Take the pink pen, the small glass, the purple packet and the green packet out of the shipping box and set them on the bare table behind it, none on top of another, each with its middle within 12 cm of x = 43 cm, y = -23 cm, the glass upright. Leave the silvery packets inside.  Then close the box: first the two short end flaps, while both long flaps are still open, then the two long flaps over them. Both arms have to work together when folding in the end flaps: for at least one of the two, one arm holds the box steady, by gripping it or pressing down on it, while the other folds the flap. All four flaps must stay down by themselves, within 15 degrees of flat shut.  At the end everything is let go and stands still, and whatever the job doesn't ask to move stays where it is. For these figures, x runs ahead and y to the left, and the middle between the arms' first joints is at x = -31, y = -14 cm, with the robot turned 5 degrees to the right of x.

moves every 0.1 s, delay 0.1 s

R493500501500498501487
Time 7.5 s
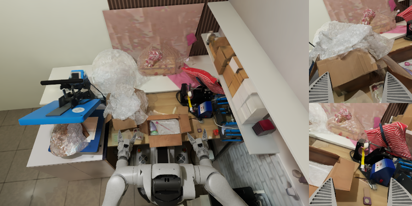C556 R571793380499537593595472512119e605742226 L438793381497537593596526493119e413744223

R486500502500496502487
R474499504499493505460
R465499506499490506460
R467497506500490505478e501512507
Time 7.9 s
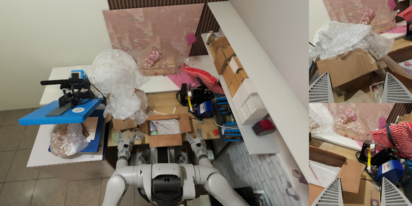C556 R564793381490538592595477519075e606744227 L438793381497537593596526493119e413744223

R468499507499491505462e501517510
R468501508498492505463
R464501509498491505480
R475500506498493504500
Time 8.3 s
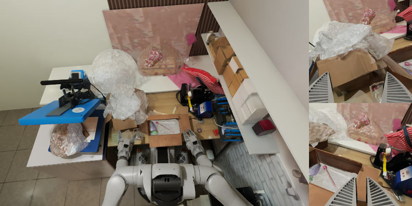C556 R550793384476538589594485532022e608750233 L438793381497537593596526493119e413744223

R476502509497494503485
R471504512495494503484
R467503516494494503493
R479498513497496501500e510524541
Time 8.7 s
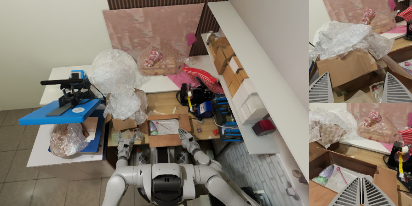C556 R538796386466543583591494541004e610760244 L438793381497537593596526493119e413744223

R479497516497496500495e508525550
R472505516493496501495
R471501523494496500500
R483494522498498500500
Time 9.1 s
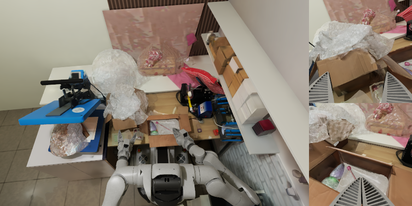C556 R527799389460551576589501546000e611773265 L438793381497537593596526493119e413744223

R484494523497498500500
R475504519492497501500e485519565
R473500527493497501500e484513573
R484496523497498500500
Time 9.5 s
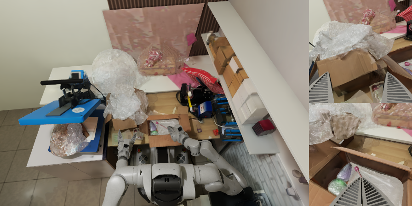C556 R517802395456558568586507550000e605782288 L438793381497537593596526493119e413744223

R484498523497499500500
R478507519494498501500
R480503523496498501500e496493542
R489499515e508488527
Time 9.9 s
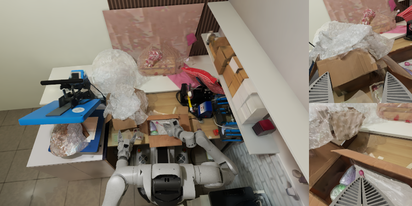C556 R508805402453563562585512552000e600784304 L438793381497537593596526493119e413744223

R497499517
R494505513
R493506513499500500500
R494504511e499497511
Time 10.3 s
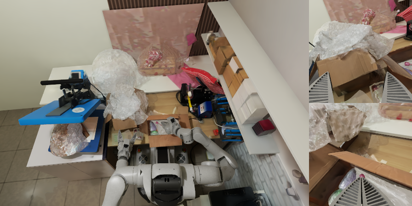C556 R506806407453564561585512552000e600782311 L438793381497537593596526493119e413744223

R496502508e503496508
R497501507
R497502506
R497502506
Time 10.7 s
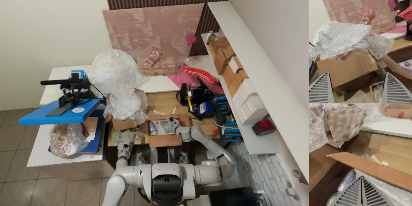C556 R504808409453564560584512552000e600781314 L438793381497537593596526493119e413744223

R497501506
R498501506
R498501506
R498501504
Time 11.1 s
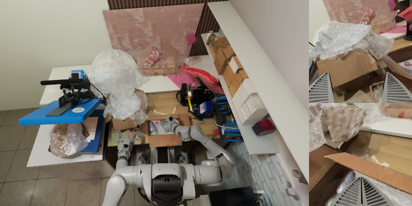C556 R503809411453564560584513552000e599782315 L438793381497537593596526493119e413744223

R498499503
R499499502
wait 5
R499498504
R499496507
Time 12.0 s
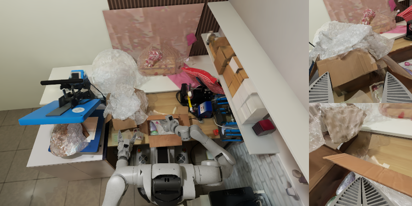C556 R503809412453564561584513552000e598782316 L438793381497537593596526493119e413744223

R499491510498501504500
R499489510496502506500
R500485513495503508500
R500483514494503509500
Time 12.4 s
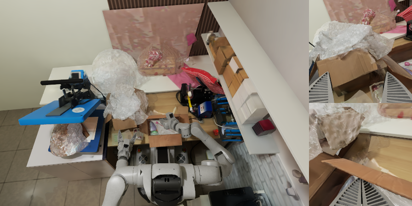C556 R502806416450564559584519550000e597781318 L438793381497537593596526493119e413744223

R500484513494503509500
R500486512495503509500e504493509
R499488510495503508500e506493507
R501491509496503506500
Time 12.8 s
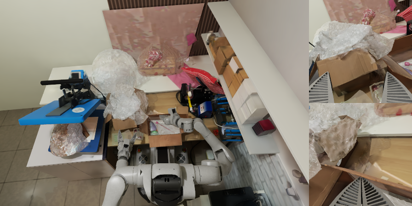C556 R502801420445562556583534544000e597779322 L438793381497537593596526493119e413744223

R501495505498502503500
R500497502
R500497501
R500498500
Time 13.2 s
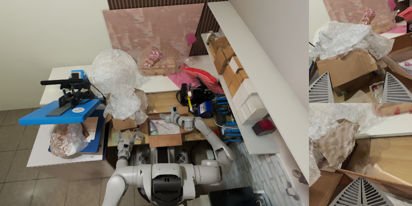C556 R502800422444561556583538542000e598778323 L438793381497537593596526493119e413744223

hold
hold
hold
hold
hold
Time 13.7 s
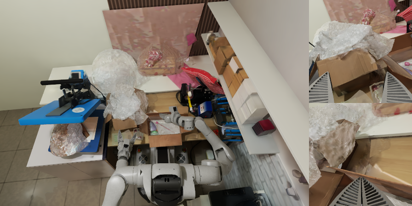C556 R502799422444561556583538542000e598778324 L438793381497537593596526493119e413744223

hold
R495502496497497498514
R491504492495494495507
R486505489493491492512
R482504487490489491507
R482502488490488490515e495462549
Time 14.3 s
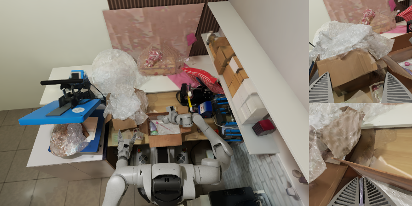C556 R497802417444570544581537545010e595774332 L438793381497537593596526493119e413744223

R483501490492488489511e495457548
R491497495493489489517
R492498491493488489513
R494502486493487489521
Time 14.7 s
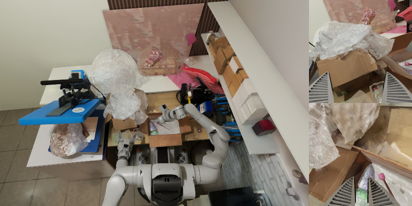C556 R490806409449583522578533553030e591760349 L438793381497537593596526493119e413744223

R497503486494487489515e486462529
R500500494498492493508e494469519
R502496496499494495516
R504502492497493494516
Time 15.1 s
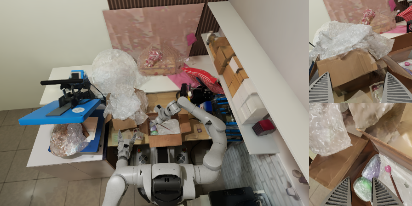C556 R489808403458590508573529562050e585749359 L438793381497537593596526493119e413744223

R503504491497493494509
R502503492498494495500e497478510
R502502494499495497500e502477508
R503497503501497498509
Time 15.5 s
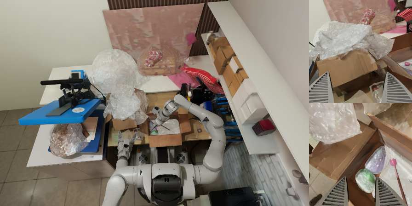C556 R489810398463593500569527567061e582743362 L438793381497537593596526493119e413744223

R504500501500498497509
R504503497499497496505
R503503495499497497500e500481506
R503503495499497497500e502478506
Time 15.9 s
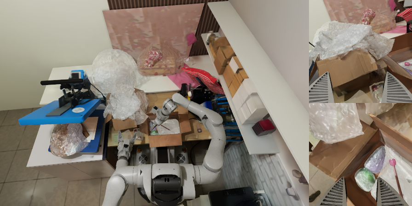C556 R490811397467594497568526569069e581738364 L438793381497537593596526493119e413744223

R502497503
R502498505
R502501502
R502501501
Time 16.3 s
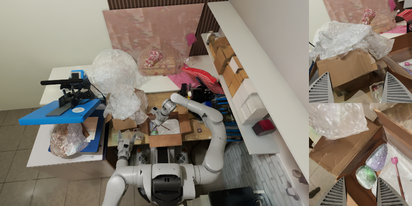C556 R490810396468595497567525570069e581733365 L438793381497537593596526493119e413744223

R502502502
R502502501
R502501501
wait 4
R500507500500501498500
R500513499501503497500
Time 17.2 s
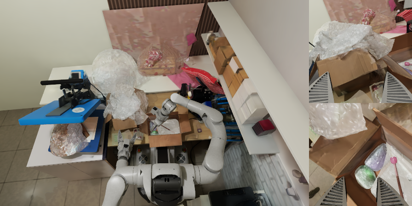C556 R491811396469595497568524570069e581733366 L438793381497537593596526493119e413744223

R498523498501506495500
R497532495501508493500e495493503
R495521494500505496500e496487504
R492512501502505497500
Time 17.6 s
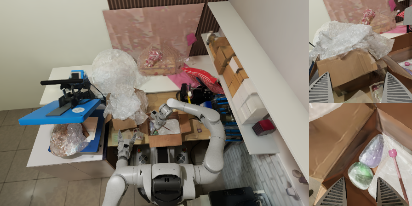C556 R492822395477597500575517564069e580734366 L438793381497537593596526493119e413744223

R495519500502505496500
R496517496501504497500
R497515495500502498500e493490503
R497516496501501497500e492486504
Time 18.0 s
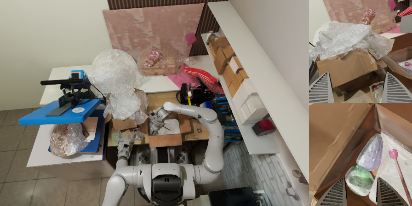C556 R491829395482598504579512560069e577733366 L438793381497537593596526493119e413744223

R494505503
R495505501
R498508500501500499500
R499510499e494491503
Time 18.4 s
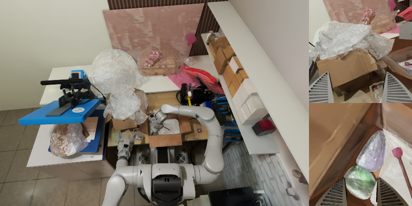C556 R490833396484599506579509560069e575730367 L438793381497537593596526493119e413744223

R499508499e494487503
R496501503
R496502501501501499500
R498505501
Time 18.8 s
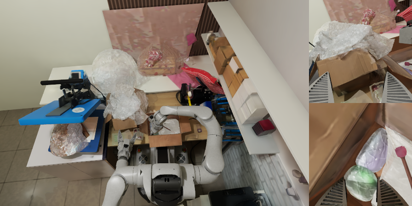C556 R490836395486599507579507561069e574727368 L438793381497537593596526493119e413744223

R499505499
R499506498e496493502
R499504498e496492502
R500500500
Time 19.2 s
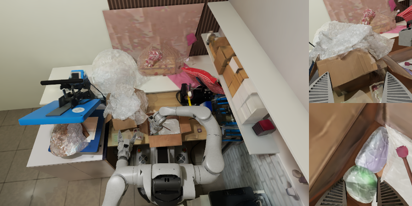C556 R490838396487599507580506560069e572727368 L438793381497537593596526493119e413744223

R500500500
R500504497
R500502498
hold
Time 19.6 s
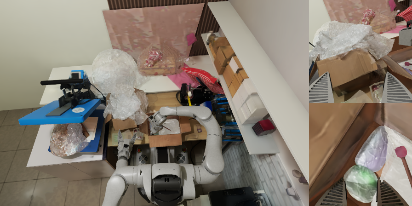C556 R490837396487599507580506560069e573727368 L438793381497537593596526493119e413744223

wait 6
R500500500500500500495
R500500500500500500495
R499500500500500500492
R499500499500500500492
